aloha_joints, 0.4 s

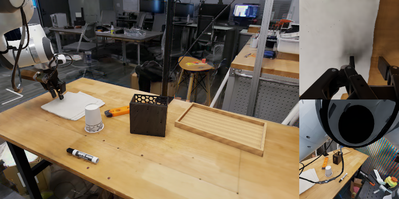R joints 25 62 14 -76 -28 143 44, 626 434 23, 17 2 -99, -12 99 0, 43. Camera 64 -370 466, 79 41 -46, 47 -88 2
[0.429, 1.079, 0.247, -1.326, -0.493, 2.491, 0.776, 0.49]

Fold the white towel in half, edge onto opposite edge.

[0.429, 1.080, 0.247, -1.326, -0.493, 2.492, 0.775, 0.04]
